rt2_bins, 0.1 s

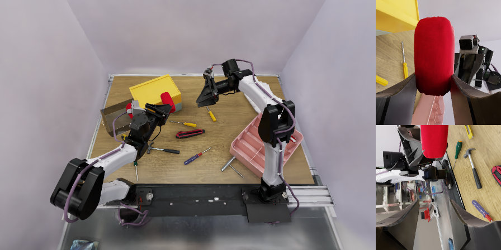R 371 -11 227, -17 96 -24, 24 -19 -95, 43. L 357 129 201, 94 -33 -10, 1 -26 97, 43. Camera -111 44 854, 50 -1 -87, -1 -100 0

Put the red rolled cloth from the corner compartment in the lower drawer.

0 128 116 127 122 120 128 173 128 138 132 137 132 128 255
